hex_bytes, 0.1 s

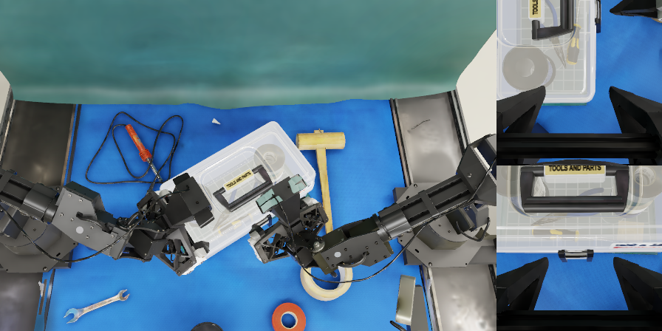R 64 858 261, -35 77 54, 83 -1 55, 65. L -85 807 225, 45 83 32, 55 2 -84, 65. Camera 1018, 2 91 40, 100 -2 0

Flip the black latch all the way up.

7FF8058018008008000028007FB801800800800000
